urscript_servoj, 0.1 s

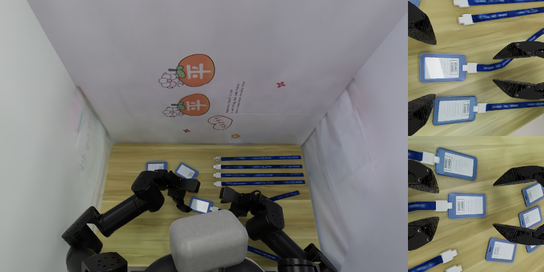R joints -3 -35 34 -136 31 66 70, 309 -83 92, 13 48 -87, 97 -26 0, 40. L joints -31 40 -53 -115 -12 40 -73, 340 36 83, -14 -49 -86, -96 27 1, 81. Camera 44 11 1279, 46 -1 -89, 0 -100 2
servoj([-0.0440, -0.6037, 0.6003, -2.3782, 0.5325, 1.1486, 1.2272]) # right
rq_move(145) # right
servoj([-0.5398, 0.6898, -0.9317, -1.9993, -0.2127, 0.7006, -1.2770]) # left
rq_move(33) # left

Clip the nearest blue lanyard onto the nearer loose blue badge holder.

servoj([-0.0451, -0.6101, 0.5945, -2.3872, 0.5334, 1.1560, 1.2332]) # right
servoj([-0.5451, 0.6983, -0.9252, -2.0037, -0.2119, 0.7032, -1.2821]) # left
rq_move(31) # left
